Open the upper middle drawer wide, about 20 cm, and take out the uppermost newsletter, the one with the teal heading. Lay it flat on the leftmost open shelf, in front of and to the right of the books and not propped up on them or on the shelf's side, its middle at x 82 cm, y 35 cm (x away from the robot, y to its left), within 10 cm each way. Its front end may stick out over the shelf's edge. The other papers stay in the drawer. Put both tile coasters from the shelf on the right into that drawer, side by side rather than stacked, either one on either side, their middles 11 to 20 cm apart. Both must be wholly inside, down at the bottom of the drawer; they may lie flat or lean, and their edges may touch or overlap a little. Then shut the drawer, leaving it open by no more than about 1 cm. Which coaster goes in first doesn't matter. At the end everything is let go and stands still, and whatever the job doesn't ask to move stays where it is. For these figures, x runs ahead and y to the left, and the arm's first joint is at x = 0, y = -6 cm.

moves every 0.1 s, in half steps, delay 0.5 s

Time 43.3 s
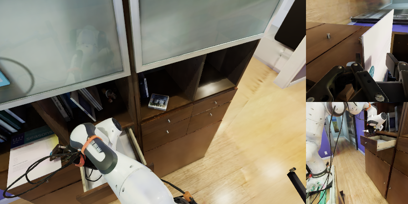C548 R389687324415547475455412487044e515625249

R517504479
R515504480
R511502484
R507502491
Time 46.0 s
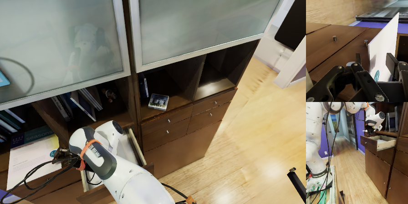C548 R392688322417550477452413487044e516622246

R568472512503504492500
R585454509502506488500
R603436501505510482500
R616426496506514478500
R645436503522516471500
R669448512536516467500
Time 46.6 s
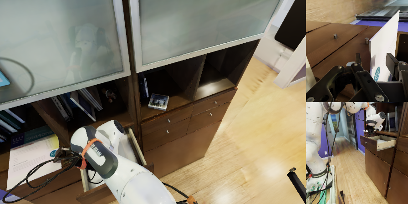C548 R394688324416550478452413487044e517621245

R689464525549518461500
R700474533558518462500
R700480540564516461500
R701482542564514461500
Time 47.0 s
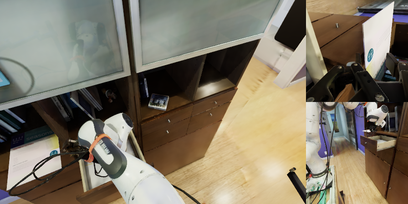C548 R405678330416553485449415485044e522617240

R695486548562514462500
R690490557559512466500
R682496569556510467500
R676502581552510469500
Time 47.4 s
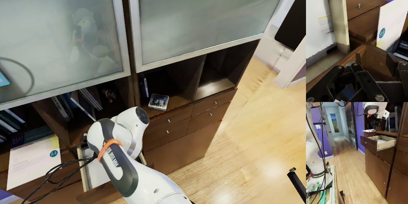C548 R429669338425565507436429471044e528609228

R668506591550510470500
R662506598546508471500
R655506605545508472500
R647504613544508475500
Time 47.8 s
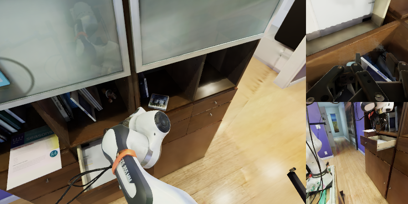C548 R455665350436569533424451457044e533606217

R628504619541508478495
R607502626536506482495
R577504632529504485492
R552506636523502488500
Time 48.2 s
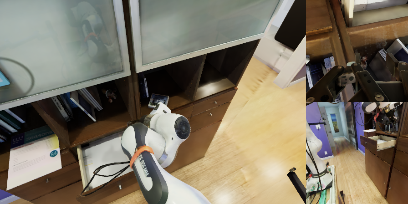C548 R480665365448566554417474451044e535605218

R522510641517502493493
R501512643513502494500
R487514647509502496494
R483514647507502497500
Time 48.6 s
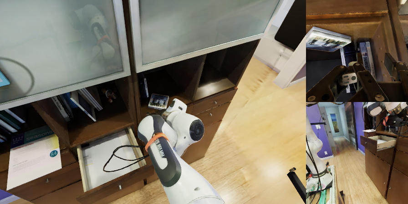C548 R500667381456559568413491451039e536608226

R479514648505502496493
R476514646
R471514645501500497493
R470514646
